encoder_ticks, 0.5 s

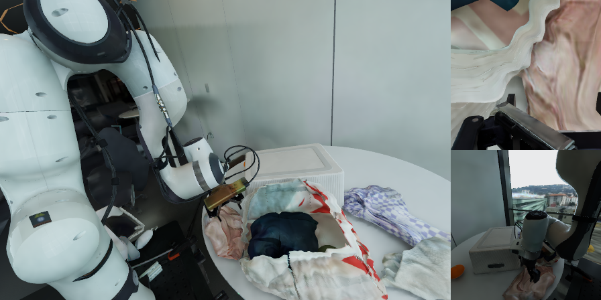R joints 18 14 -6 -154 -58 177 -12, 386 141 44, 19 -3 -98, -97 15 -19, 88. Camera 190 -397 564, 37 84 -39, 86 -47 -20
2253,2203,1978,291,1386,4067,1914,88

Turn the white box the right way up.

2263,2116,2019,262,1421,3977,1852,88
